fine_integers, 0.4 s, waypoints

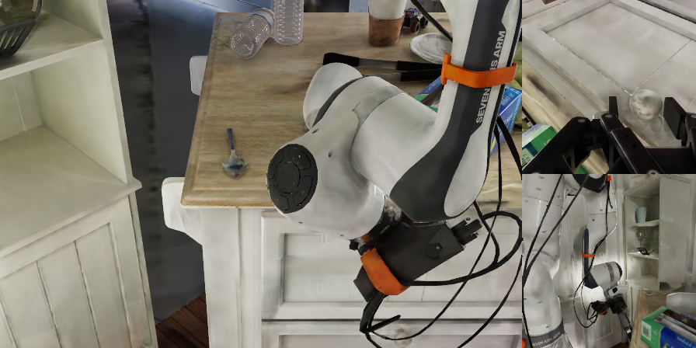R 282 -127 -60, -12 -78 -61, 55 46 -70, 48. Camera 20 538 485, 54 -63 -55, -76 -65 0
28178,-12724,-6011,8563,25558,-12999,4842

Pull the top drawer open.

28096,-12905,-6947,8677,25804,-12703,815
